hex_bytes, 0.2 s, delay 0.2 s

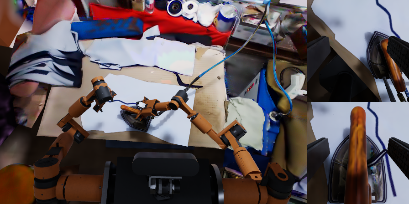R -107 1243 481, -63 74 23, 33 -1 94, 73. L -255 1149 467, -9 99 7, 67 1 74, 72. Camera 1380, 0 92 39, 100 0 0

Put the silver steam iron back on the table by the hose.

7B380286080780B7FF2FD800800800800800800012
